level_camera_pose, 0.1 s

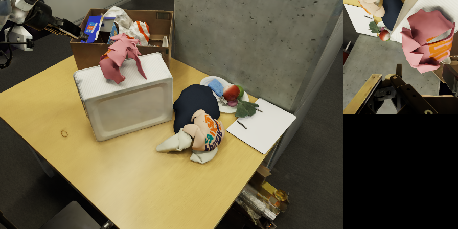R -285 437 757, 58 71 40, -74 25 63, 62. Camera 950, 0 72 69, 100 0 0
R429609439558571540426525563062

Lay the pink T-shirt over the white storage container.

hold
